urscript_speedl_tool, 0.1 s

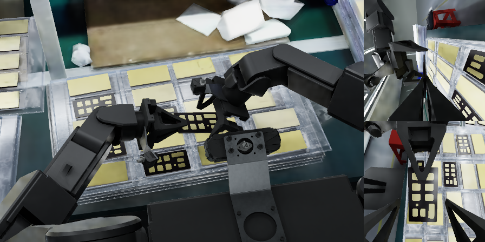R 54 1062 845, -56 82 -12, -22 -1 98, 94. L -2 1049 830, 95 24 21, -24 97 -2, 4. Camera 1170, 0 78 62, 100 0 0

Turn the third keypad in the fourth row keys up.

speedl(in_tool([0.000, 0.000, 0.000, 0.00, 0.00, 0.00]), a=5) # right
rq_move(11) # right
speedl(in_tool([-0.002, 0.007, 0.002, 0.00, 0.00, 0.00]), a=5) # left
rq_move(255) # left
